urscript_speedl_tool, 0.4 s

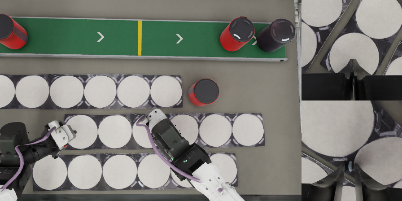R 87 860 -50, -21 94 26, 77 0 64, 19. L -214 826 -21, 69 59 42, 54 -2 -84, 0. Camera 878, 3 99 10, 100 -3 0

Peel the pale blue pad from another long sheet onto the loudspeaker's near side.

speedl(in_tool([-0.003, 0.000, 0.002, 0.00, 0.00, 0.00]), a=5) # right
rq_move(206) # right
speedl(in_tool([-0.039, -0.002, 0.008, 0.00, 0.01, 0.00]), a=5) # left
rq_move(255) # left
